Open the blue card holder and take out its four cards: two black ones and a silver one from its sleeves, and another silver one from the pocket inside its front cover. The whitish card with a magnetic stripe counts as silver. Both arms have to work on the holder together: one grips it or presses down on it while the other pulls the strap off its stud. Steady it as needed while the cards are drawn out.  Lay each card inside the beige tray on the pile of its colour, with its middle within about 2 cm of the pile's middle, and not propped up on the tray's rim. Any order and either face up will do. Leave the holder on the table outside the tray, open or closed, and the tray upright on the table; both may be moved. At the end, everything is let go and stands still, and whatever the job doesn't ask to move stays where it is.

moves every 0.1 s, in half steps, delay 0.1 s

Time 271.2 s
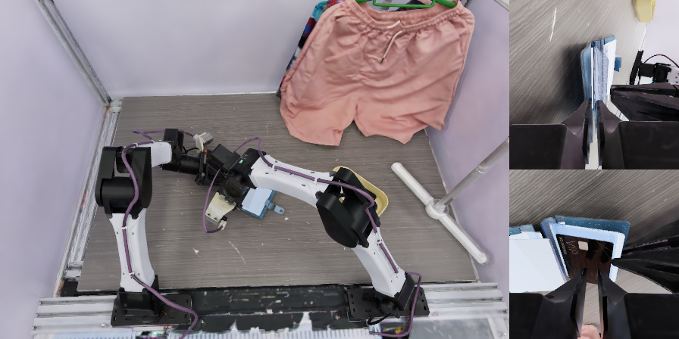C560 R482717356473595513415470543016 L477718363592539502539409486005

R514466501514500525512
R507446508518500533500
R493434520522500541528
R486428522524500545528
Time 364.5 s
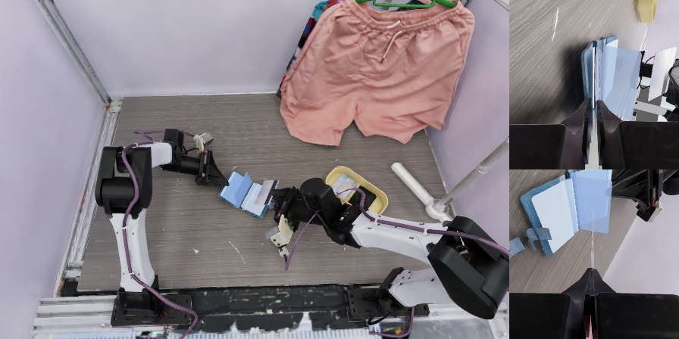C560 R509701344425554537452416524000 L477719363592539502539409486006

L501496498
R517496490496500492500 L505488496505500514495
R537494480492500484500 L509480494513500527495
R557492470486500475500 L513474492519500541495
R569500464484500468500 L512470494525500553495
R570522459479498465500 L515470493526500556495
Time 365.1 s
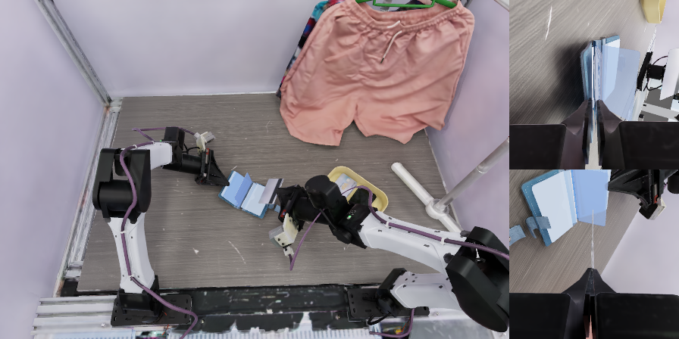C560 R512697343426556538450417524000 L477718362590544504544412483006

R570546455476498462500 L515474493526498556495
R570556452474500461500 L514476491524496555495
R569552454476500462500 L514478488523496557495
R552538463481500471500 L514480488523496557495
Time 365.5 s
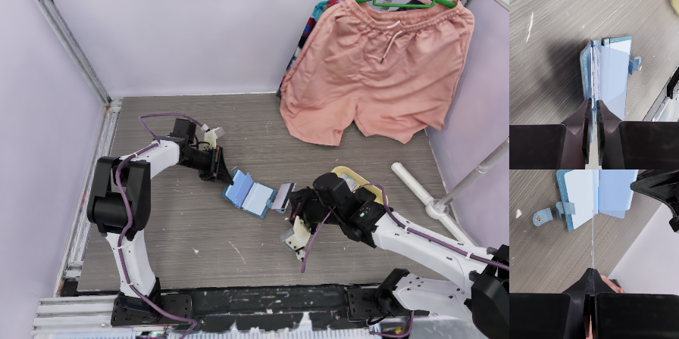C560 R522697338434568533439426530000 L481713361574567511566432469005

R537528477487500478500 L512480487523494557495
R525524486492500484500 L511482485523494557495
R518522489492502487500 L511484485525494558495
R516520492495502489500 L511486485525494558495
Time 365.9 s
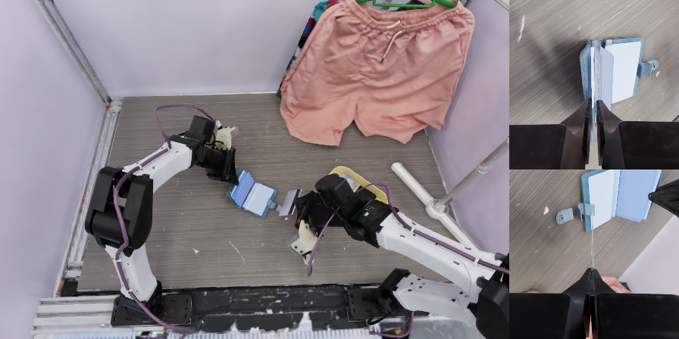C560 R525699336439573529434432532000 L485711360556581520580454461005

R515518493494502491500 L512488484525494558495
R512514497496502492500 L512492484525492558495
R510512497496502495500 L512494484523492557495
R506508499 L511494485523492557495
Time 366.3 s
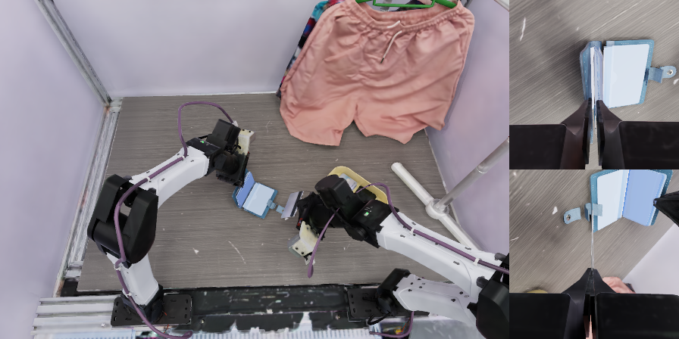C560 R527700335441576528432435533000 L489709358534589531588481456005

R502504501 L509496484523492557495
L511496485523492557495
L508496489526490556495
L507498490525490553495
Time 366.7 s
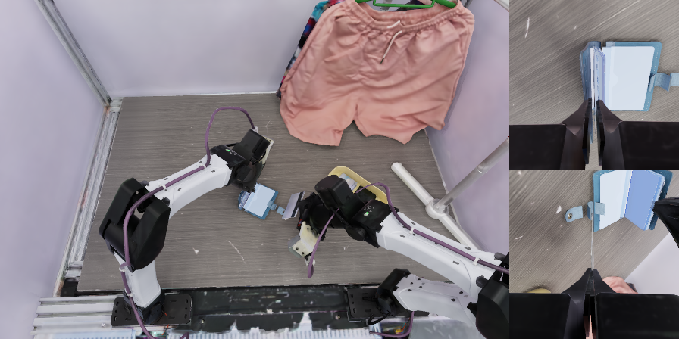C560 R527701335442577528431436534000 L493709355513590542589508455005

L503500492523492549495
L499500494521492543495
L499502494519492539495
L496504495517492537495
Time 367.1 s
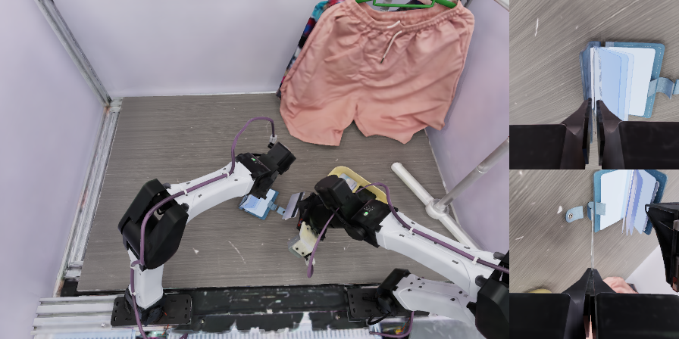C560 R527701335442577528431436534000 L497708354495586551585531457005

L498504496517492537495
L495504496515492533495
L490502500511492525495
L486502502508492516495
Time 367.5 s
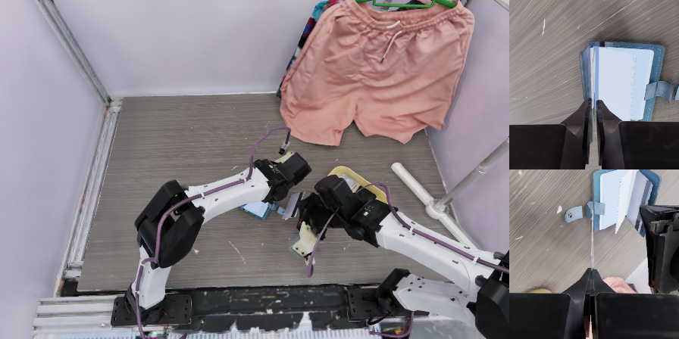C560 R527701335442577528431436534000 L499709352484581557580545459005

L486500499506494512495
L486500499505494511495
L486500499505494511495
L484500501503494510495
